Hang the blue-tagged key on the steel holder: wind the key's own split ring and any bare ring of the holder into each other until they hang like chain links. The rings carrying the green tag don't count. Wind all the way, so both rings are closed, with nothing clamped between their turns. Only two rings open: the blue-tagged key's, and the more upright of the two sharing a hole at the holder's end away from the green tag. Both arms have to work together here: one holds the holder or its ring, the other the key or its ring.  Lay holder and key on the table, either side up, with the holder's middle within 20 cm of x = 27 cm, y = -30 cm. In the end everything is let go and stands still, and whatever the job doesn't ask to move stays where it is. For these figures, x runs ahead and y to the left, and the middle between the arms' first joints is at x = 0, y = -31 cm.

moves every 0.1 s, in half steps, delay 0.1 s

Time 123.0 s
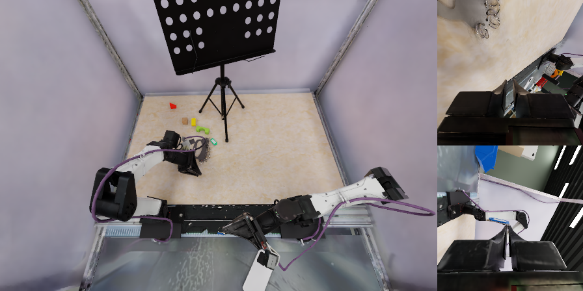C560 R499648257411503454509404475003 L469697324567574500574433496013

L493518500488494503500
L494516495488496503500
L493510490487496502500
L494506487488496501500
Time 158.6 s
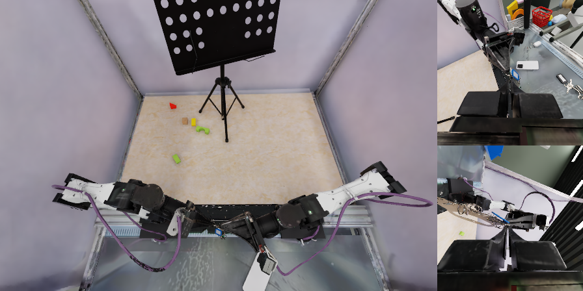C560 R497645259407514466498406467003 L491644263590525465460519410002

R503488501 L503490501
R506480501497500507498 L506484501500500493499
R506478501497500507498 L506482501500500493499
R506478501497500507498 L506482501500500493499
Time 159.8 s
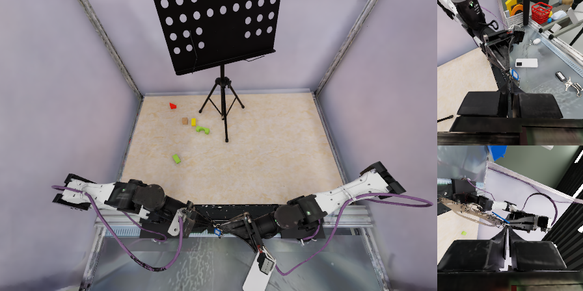C560 R497647259407516467496406467003 L490646263590527465459518410002

R506478501497500507498 L506482501500498493499
R507478500497500507498 L506482501500498493499
R507478500497500507498 L506482501500498493499
R506478501497500507498 L506482501500498493499
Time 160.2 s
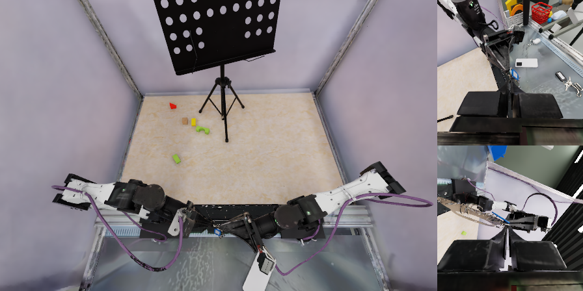C560 R497647259407516467496406467003 L490646263590527465459518410002

R507478503497500507498 L506482501500498493499
R506478501497500507498 L506482501500498493499
R506476501497500507498 L506482501500498493499
R507470500497500507498 L506474501500498493499
R506464501497500507498 L506468501500498493499
R506458501497500507498 L507462500500498493499
R506452501497500507498 L507456500500498493499
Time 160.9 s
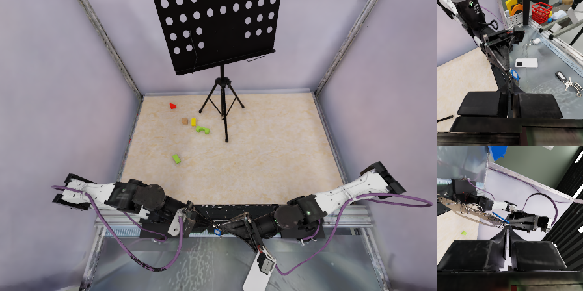C560 R497647259407516467496406466003 L490646263590527465459518410002

R506446501497500509498 L506450501499498491499
R506438501495500511498 L506444501499498491499
R504436502496500512498 L506440501500498490499
R506434501496500512498 L507438500500498490499
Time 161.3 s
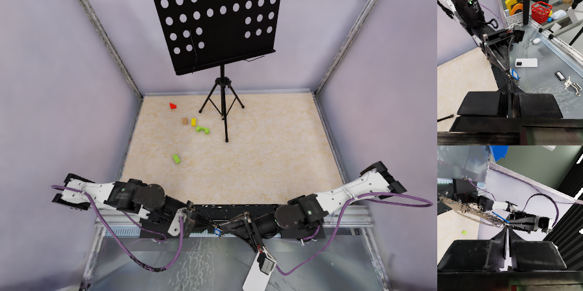C560 R497646259407517467495406466003 L490645263589528465459518410002

R506438501496500512498 L507444500500498490499
R506444501495500511498 L507450500499498488499
R507450503495500511498 L507454500499498488499
R507450503495500511498 L507454500499498488499
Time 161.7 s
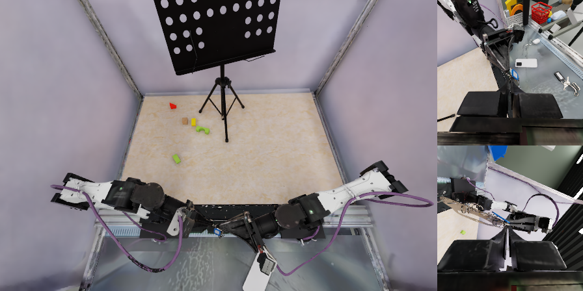C560 R497644259407518467494406466003 L490643263589528465459517410002

R506450501496500512498 L507454500499498488499
R506450501496500512498 L507454500499498488499
R506450501496500512498 L507454500499498488499
R506450501496500512498 L507454500499498488499
R506450501495500513498 L507454500499498488499
R506450501495500513498 L507454500499498488499
R506450501495500513498 L507454500499498488499
R506448501495500513498 L507454500499498488499
R506450501495500513498 L507454500499498488499
R500500500500500500498 L500500500500500500499
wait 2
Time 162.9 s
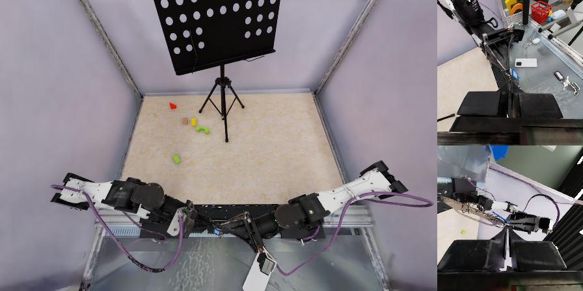C560 R496645259408519467493407465003 L490644263588530464458517411002

R504490499 L503492501
R506486498 L506486501
R506486498 L506486501
R506486498 L506486501
R506484501 L506486501
R506484501 L506486501
R506484501 L506486501500498493499
R506484498 L506486501500498493499
R508476504497506509498 L509478506501496487499
R511466509495512513498 L510468510502494482499
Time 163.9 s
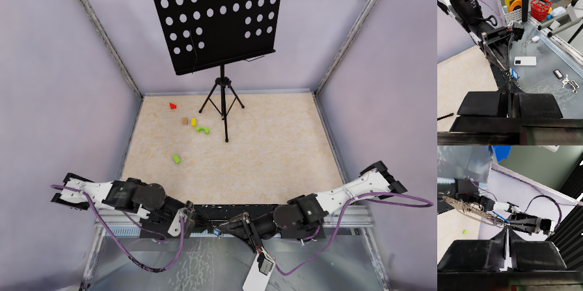C560 R496646259408521467492407465003 L489645263588531464458516411002

R512458518494518519498 L513460515502492474499
R514448524491524523498 L516450520503490469499
R516442530490528524498 L519444524503488466499
R517436532488530525498 L520438525504488463499
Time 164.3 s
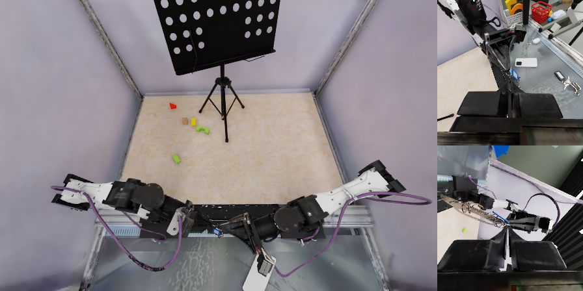C560 R496646260406518472493407464003 L490645264590526465460518410002

R515442536484530526498 L518442526504486461499
R513446540483532529498 L516448530505486458499
R511448541482534527498 L514450531506482459499
R509444545483538524498 L514448534506480462499
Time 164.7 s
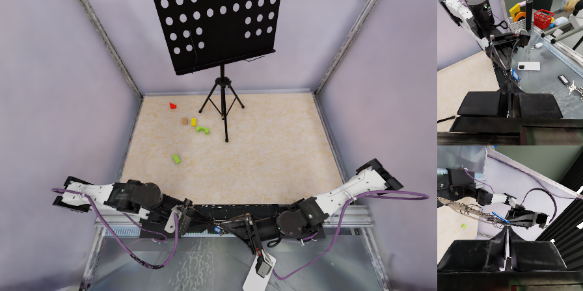C560 R497646261403514479494407464003 L490645266593519468464520409002

R509440545484540523498 L514444534505478465499
R508440548483542521498 L513444537505474465499
R510440546481536522498 L515444536505476468499
R511436544481532522498 L515440533506478469499
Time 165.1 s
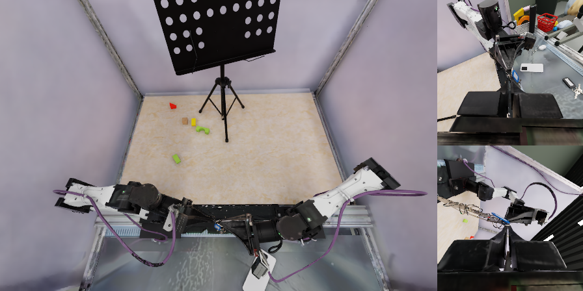C560 R496647262402515487491408463003 L490646267594515471468522408002

R512432543481528525498 L516436530505480472499
R513432540480526524498 L516436528505482472499
R512432538480524524498 L515438526505484472499
R510434536480524524498 L515438526505484472499
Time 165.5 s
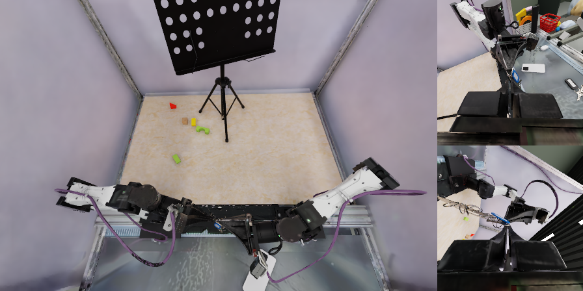C560 R497647263402515489490408463003 L490646267595514472470523407002

R510432536480522524498 L515438526505484472499
R510432536481524525498 L515438526505484472499
R510434536481522525498 L515438526505484472499
R510432536481522525498 L515438526505484472499
R510434536480522524498 L515438526505484472499
R512434535481522522498 L515438526504484473499
R512434535481522522498 L515438526504484473499
R512434535481522522498 L517438525504484473499
R510434536483522524498 L517440525506484474499
R500500500500500500498 L500500500500500500499
hold
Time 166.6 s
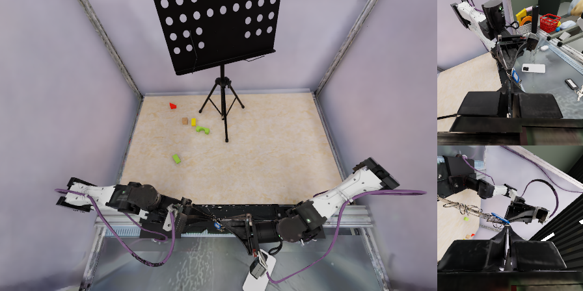C560 R496646263402514489490407463003 L490645267595514472470523407002

hold
R503486505498502504498 L503488505499496496499
R506474508497504509498 L507476507500494490499
R506472508495504511498 L507474507500494490499
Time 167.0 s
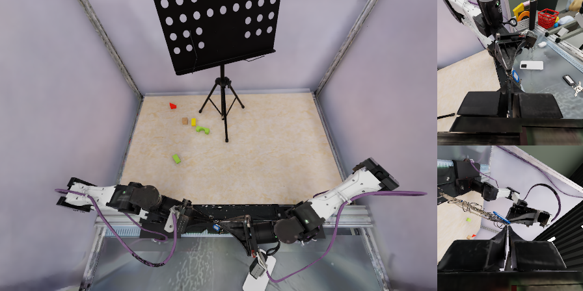C560 R496650262403519488487409462003 L489649267594518470467521408002

R506470508495506511498 L507474507500494490499
R506470508495506511498 L508474509500494490499
R506470508495506511498 L508474509499494488499
R506470508495506511498 L507474507499494488499
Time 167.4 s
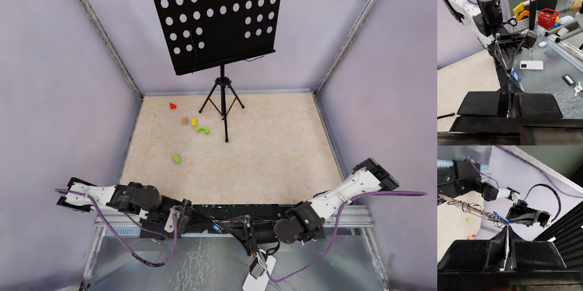C560 R496650262403519488487409461003 L489649266594518470467521408002

R507470510495506511498 L507472507499494488499
R507468510495506511498 L508472509499494488499
R507468510495506511498 L508472509499494488499
R507468510495506511498 L508472509499494488499
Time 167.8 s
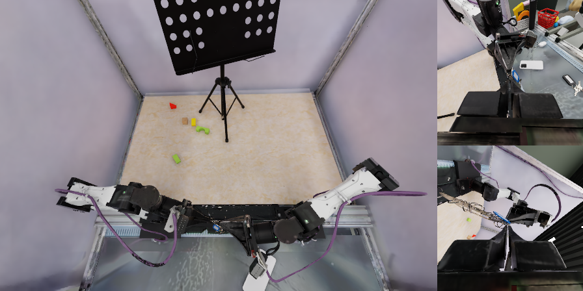C560 R496650262403519488487409461003 L489649266594518470467521408002

R507468510495506511498 L508470509499494488499
R507466510493506512498 L508470509499494488499
R507468510493506512498 L508470509499494488499
R507468510493506512498 L508470509499494488499
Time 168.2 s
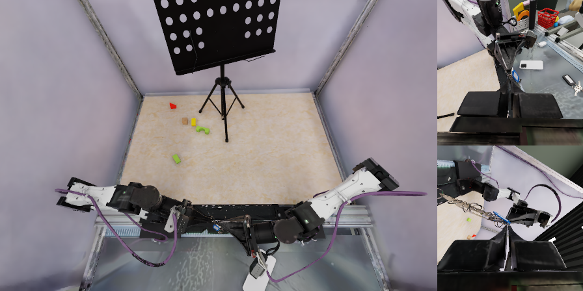C560 R496651262403520488487409461003 L489649266594518470466521408002

R507466510493506512498 L508470509499494488499
R507466510493506512498 L508470509499494488499
R507468510493506512498 L508470509499494488499
R507466510493506512498 L508470509499494488499
R509454516491512516498 L512458511501490484499
R513442523489518520498 L516444513503484479499
R515430529487524523498 L520430515504480473499
R518420536485530527498 L524418520503476469499
R520410547483536529498 L526408528502472464499
R520400554481542532498 L529398531502468460499
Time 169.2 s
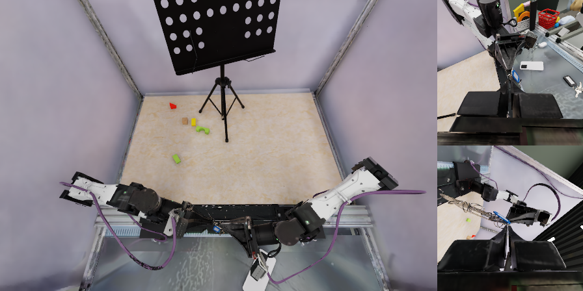C560 R496650261402519488487409461003 L489648265594517472468523408002

R522402557478544535498 L529400536501466458499
R523404562474546537498 L532404539500466454499
R524408566473550535499 L532410546498464455499
R523414569475550534499 L533416548497464456499
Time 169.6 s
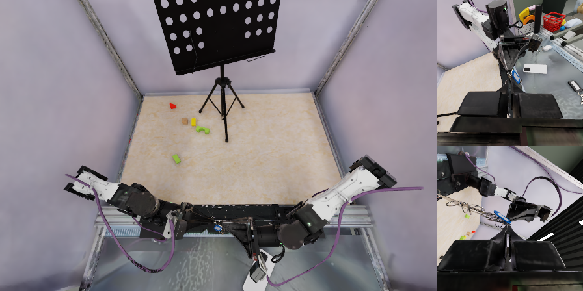C560 R498647262401515495488409461002 L490645266597512477475526407002

R525418568475550531499 L533418548497464456499
R523418569475550531499 L532418546495464457499
R524418566477550530499 L532420546495462457499
R524418563478550532499 L530418547495462457499
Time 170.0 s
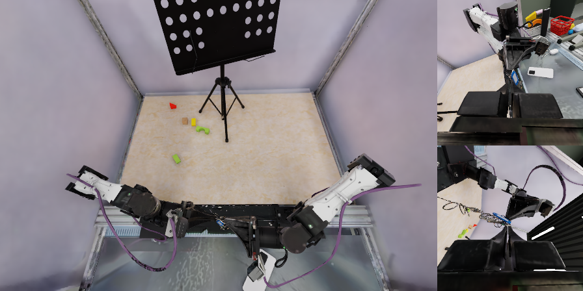C560 R499647265401514505486409462002 L492645268598507484482527405002

R521418559478544532499 L527418542495466460499
R519416552477538533499 L522412539495472460499
R516416548475532531499 L520412532493476461499
R515418543477528530499 L518414529494478463499
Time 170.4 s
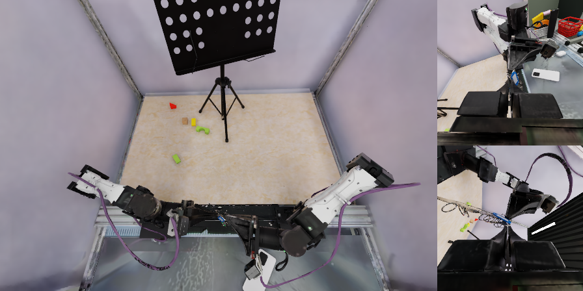C560 R500646267402512513484409463002 L493645270599504490489529405002

R515422543477528530499 L516416528492478464499
R514422541477528530499 L516418528493478466499
R514428539478524527499 L517420525493480466499
R513438533481520525499 L514430520492484471499
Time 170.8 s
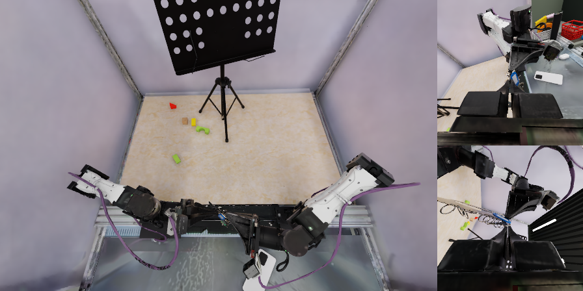C560 R500642269402509518486407467002 L494641272600499494495530405002

R511452526485516520499 L509442513493490476499
R508464519489510515499 L505452507492494481499
R506474513492506513499 L503462501493498483499
R506482508494504509499 L501470497494502487499
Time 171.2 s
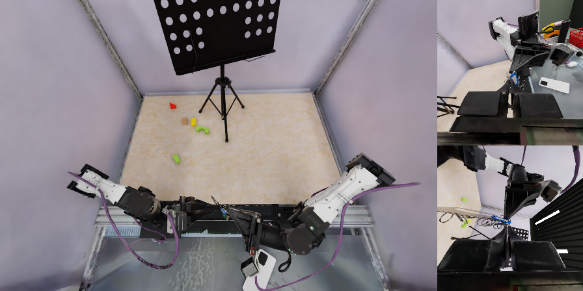C560 R501638271403503523490404472002 L496637275600492501503529404002

R503490505496502505499 L499478496496502491499
R503498505 L499486496497504495499
R502502503 L498490494
R502504503 L498494494
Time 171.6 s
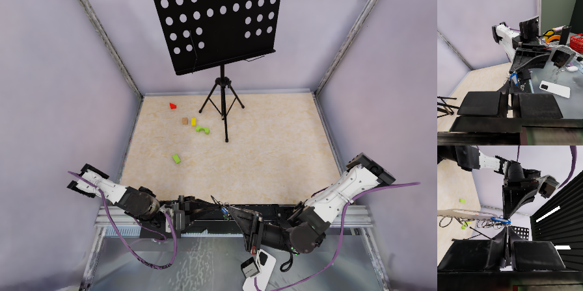C560 R501636272403501523493404475002 L496635275599489501504528404002

R501504504 L498494494
R501504504 L498494494
R501504504 L498494494
R501506502 L498494494
R501504502 L499494496
R499504503 L499494496
R499504503 L498494494
R499504503 L498494494
R501504502 L499494496
R499504503 L499498496
R499504503 L501500497
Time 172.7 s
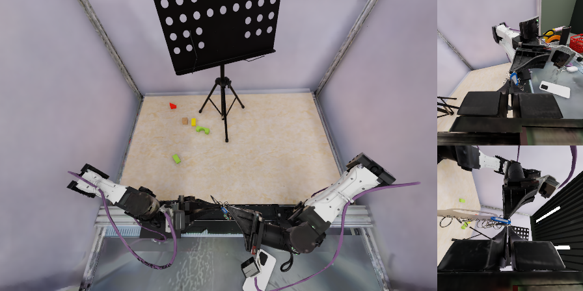C560 R502636272403501523493404474002 L496635275599489501504527404002

R501504502 L502502499
R501504502 L502506499
R499504503 L501508502
R498504501 L501510502
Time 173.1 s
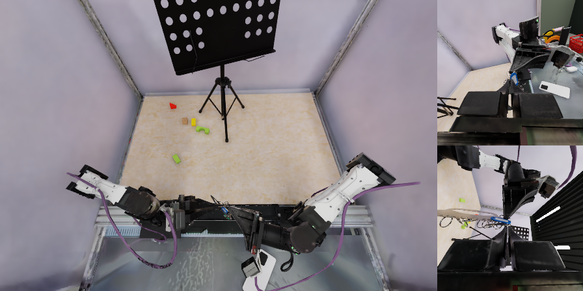C560 R502636272403501523493404474002 L496635275599489501504527404002

R498504501 L503514501
R497504499 L506518501
R499504498 L504518499
R499506498 L504518499
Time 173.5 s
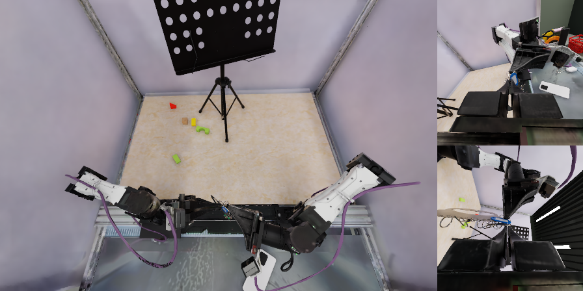C560 R502635272403501524493404474002 L496635275599489500503527404002

R498504497 L502518499
R498504497 L502518499
R499504498 L503518501
R499504498 L504518499
R499504498 L504518499
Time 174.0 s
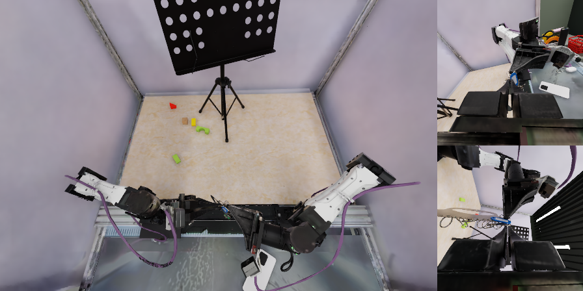C560 R502636272403502524492404474002 L496635275599488499503527404002

L503512501
L503512501
L503510501
L501510502
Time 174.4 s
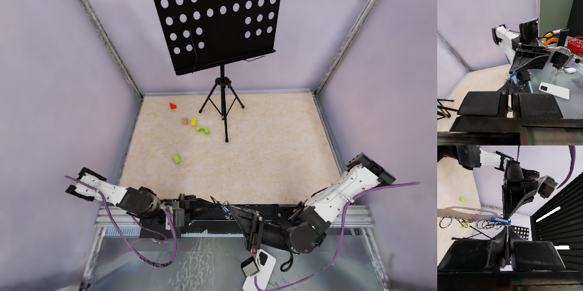C560 R502636272403502524492404474002 L496635275599487499503526404002

L501510502
L500510500
L500510500
L500510500
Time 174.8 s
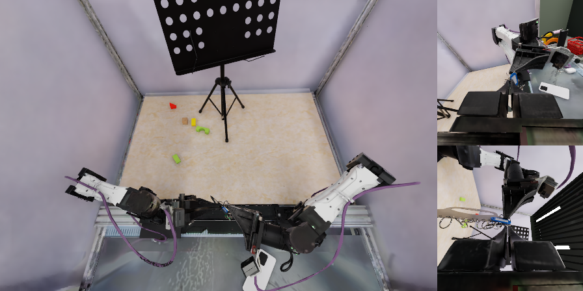C560 R502636272403502524492404474002 L496636275599487499503526404002

L500510500
L500510500
L500508500
L500508500
L500508500
L501508502
L501506502
L500506500
L500504500
R499496498 L501504502
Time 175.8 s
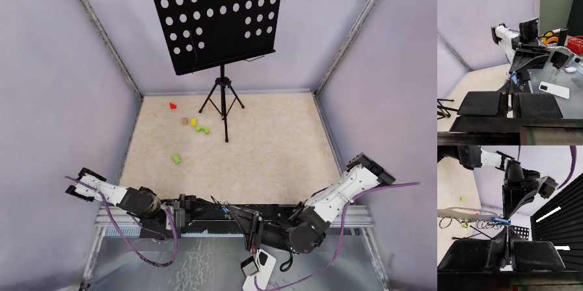C560 R502637272403502524491404474002 L496636275599487499503526404002

R499496498
R499496498
R499496498
R499496498
R499496498
R499496498501500502514
R499496498501500502509
R500496500501500502507
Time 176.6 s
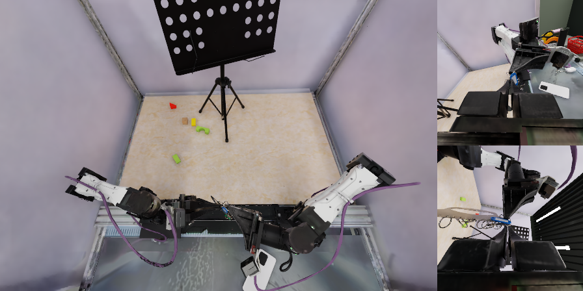C560 R502636273404502526491404474007 L496636274599488497500527404002

R496500481502490499500 L500498517499490498499
R492504471503484498500 L498488526498486494499
R492504471505484497500 L496486527498484494499
R493504476505488497500 L497484524498486494499
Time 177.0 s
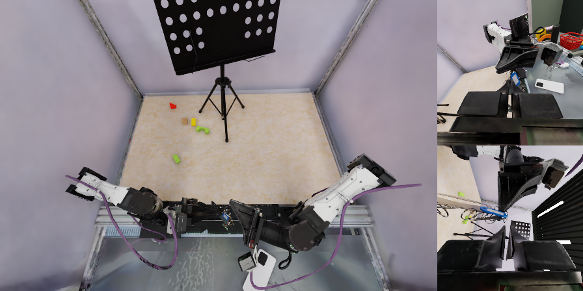C560 R503635276405500531492403476011 L497639272599491493495528404002

R494504480505488497500 L496484522498488494499
R496504483505492497500 L497484517498492494499
R497506492503496498500 L498484511498494494499
R499506496 L499486506
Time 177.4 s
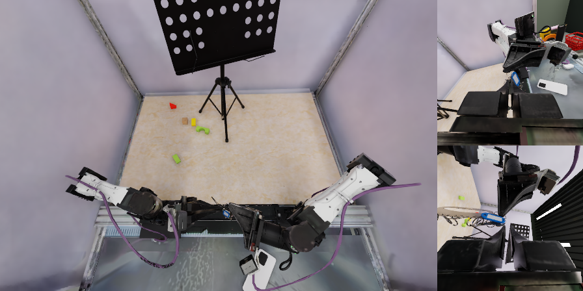C560 R502635273404500526493403475011 L496638274599490497500527404002

R500506500 L499490503
R500506500 L500494500
R499504503 L501496497
L501496497
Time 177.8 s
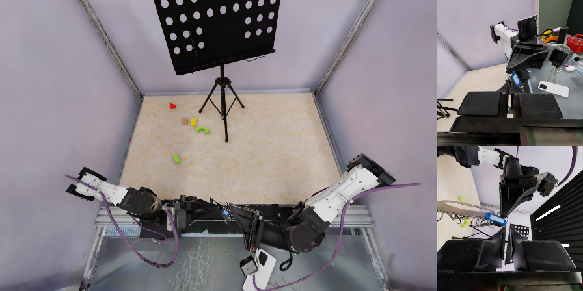C560 R502636273403501526493404474011 L496637275599488499502526403002

hold
hold
hold
hold
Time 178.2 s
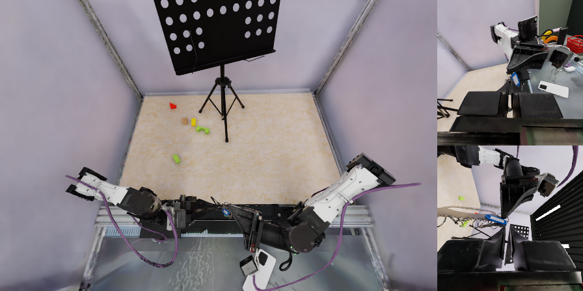C560 R502636273403501526492404474011 L496637275599488499502526403002

hold
hold
hold
hold
